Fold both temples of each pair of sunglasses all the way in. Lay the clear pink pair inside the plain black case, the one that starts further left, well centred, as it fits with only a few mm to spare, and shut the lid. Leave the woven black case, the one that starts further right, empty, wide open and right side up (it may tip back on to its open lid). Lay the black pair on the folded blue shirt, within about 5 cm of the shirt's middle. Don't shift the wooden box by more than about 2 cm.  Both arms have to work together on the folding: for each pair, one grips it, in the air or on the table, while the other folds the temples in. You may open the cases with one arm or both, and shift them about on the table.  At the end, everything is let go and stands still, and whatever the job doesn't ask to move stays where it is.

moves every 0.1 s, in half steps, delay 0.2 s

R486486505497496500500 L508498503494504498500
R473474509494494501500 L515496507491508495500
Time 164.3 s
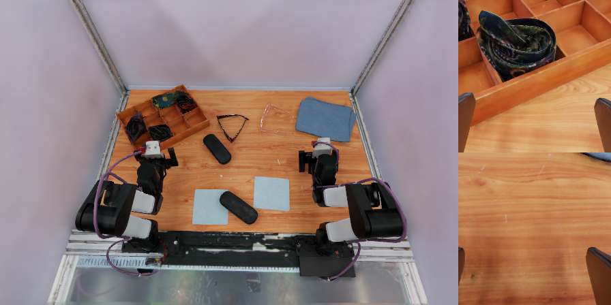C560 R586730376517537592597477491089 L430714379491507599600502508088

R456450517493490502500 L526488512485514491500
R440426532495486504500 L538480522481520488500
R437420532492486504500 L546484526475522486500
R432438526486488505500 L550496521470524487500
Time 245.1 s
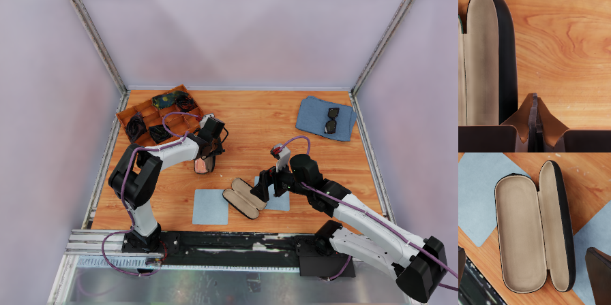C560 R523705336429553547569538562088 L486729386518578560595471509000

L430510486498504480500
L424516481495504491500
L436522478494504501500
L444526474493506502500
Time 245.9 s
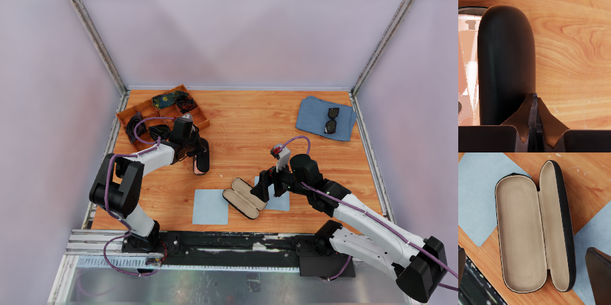C560 R523705336429553547569538562088 L471728387532572562588454508000

L479516478497506500500
L483516479498506499500
L482518481
L478518483
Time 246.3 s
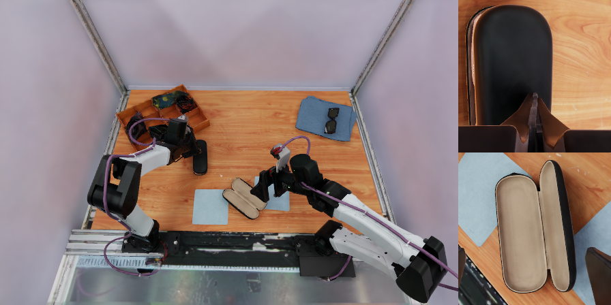C560 R523705336429553546569538562088 L467729386531573561589455508000

L479516484
L485514486
L490510487
L492510484
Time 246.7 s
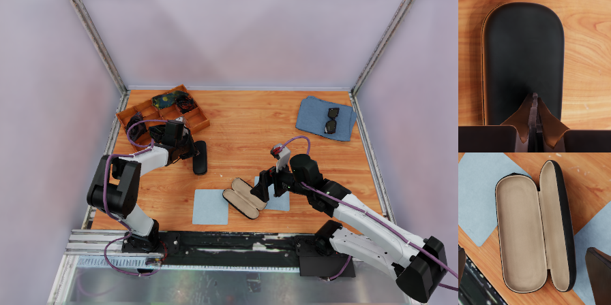C560 R523705336429553546569538562088 L464731385531573561589455508000

L492510484
L494512482
L494510485
L494510485
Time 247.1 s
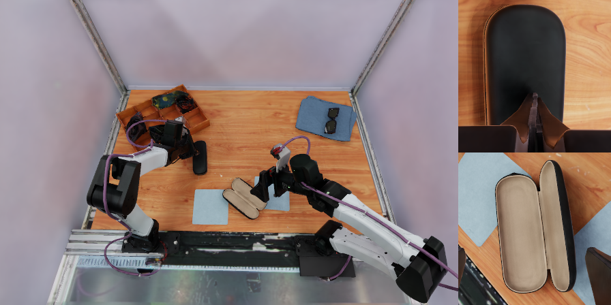C560 R523705336429553546569538562088 L464731385532572561589455508000

L495510484
L497510485
L499510489494500501500
L500510490494500501500
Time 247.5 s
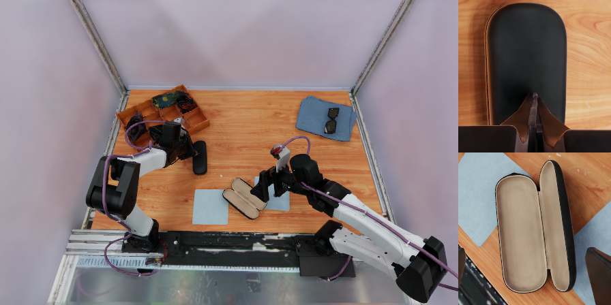C560 R523705336429553546569538562088 L463731385533571562588453506000

L499510492494500501500
L499508492
L499508492
L501508493
L501508493
L501508493
L499508492
L501508493
L501508493
L501508493
L499506494
L498506496
L498506496
L498506496
L500506497
L500506497
L500506497
L500504497
L500504497
L500504497
L500504497
L500490497
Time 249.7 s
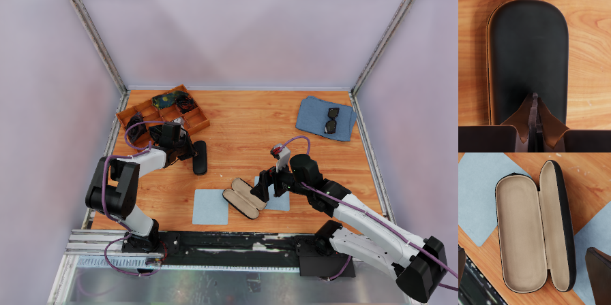C560 R523705336429553546569538562088 L463731385533572561588453507000

L500474497
L492440497500502503514
L486406499505504504510
L469376507515508507540
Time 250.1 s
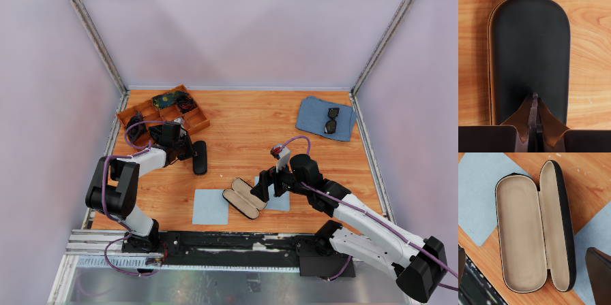C560 R523705336429553546569538562088 L463731383533574559588454508000

L459348526529510508532
L467362545538508504540
L464360546542512505536
L461364541541516506528
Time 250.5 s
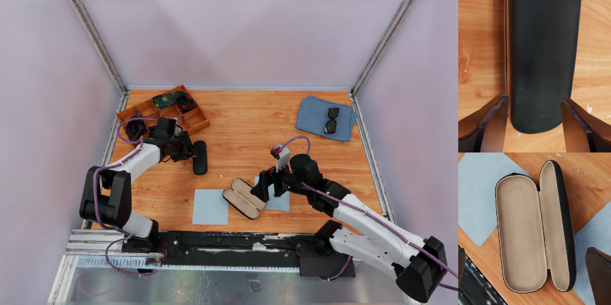C560 R523705336429553546569538562088 L458723377531580551591459510044

L460366542541514506526
L465364549545512507514
L484388546542512505510
L496412545539510502500
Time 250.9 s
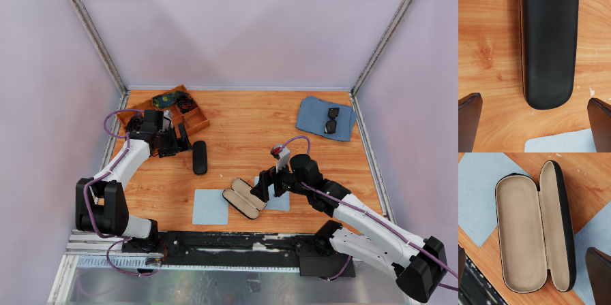C560 R523705336429553546569538562088 L451713377530580551592462505083

L499426547537506501500
L501428551538502499500
L500426556540502498500
L501426557541500499500
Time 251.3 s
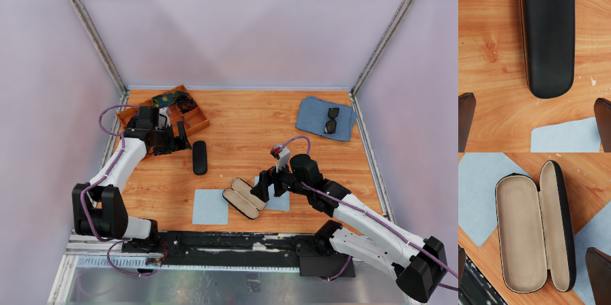C560 R523705336429553547569538562088 L450710376531581550593463501088

L501428557540500498500
L501436554537500498500
L500456546528500499500
L501478534518500499500
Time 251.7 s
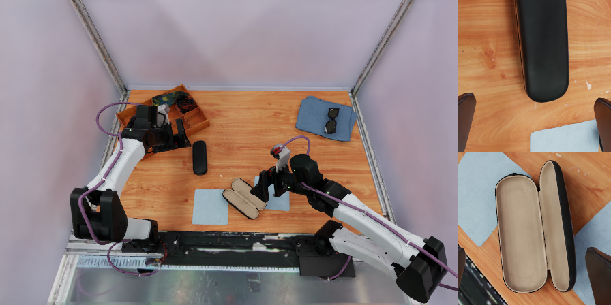C560 R523705336429553547569538562088 L450705378532577556593463498088

L500490523510498500500
L501496516506498499500
L500500510
L499504504
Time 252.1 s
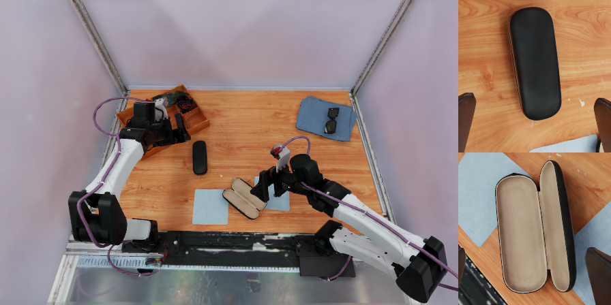C560 R523705336429553547569538562088 L450701382532571563593463494088

L499506502
L498508499
L498508499
L498506499
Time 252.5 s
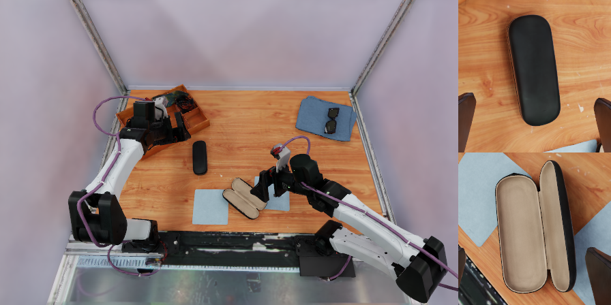C560 R523705336429553547569538562088 L450700383533570564593463493088

L500504497
hold
hold
hold
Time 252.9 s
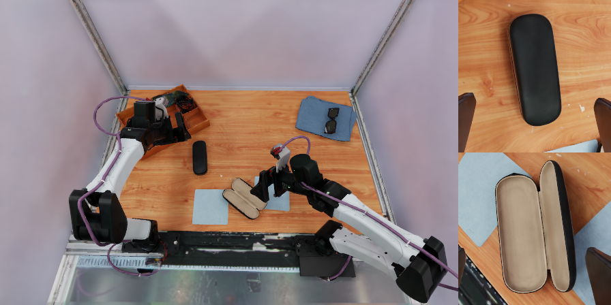C560 R523705336429553547569538562088 L450701383532570564593463494088

hold
hold
hold
hold
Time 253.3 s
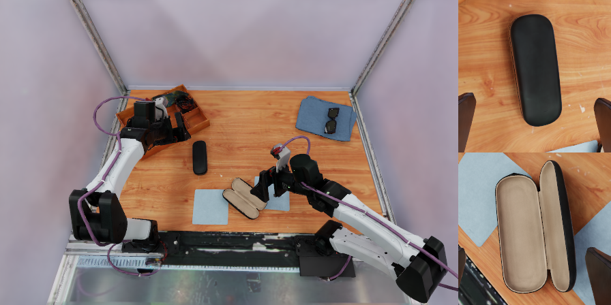C560 R523705336429553547569538562088 L450701383532570564593463494088

hold
hold
hold
hold
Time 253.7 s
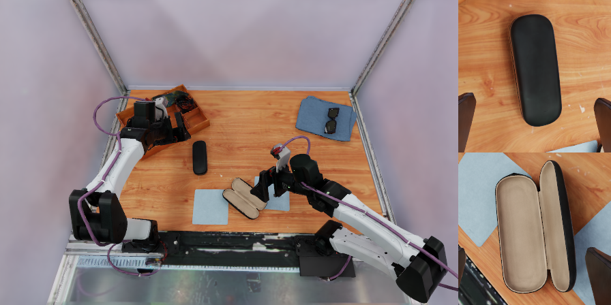C560 R523705336429553547569538562088 L450701383532570564593463495088

hold
hold
hold
hold
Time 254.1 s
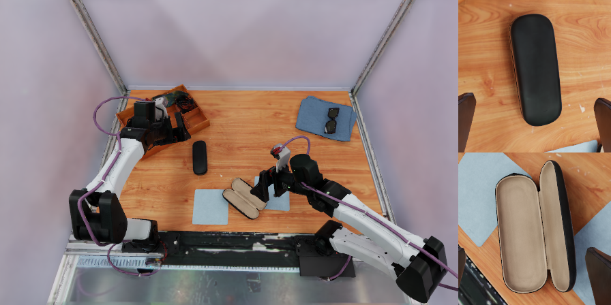C560 R523705336429553547569538562088 L450701383532570564593463495088

done
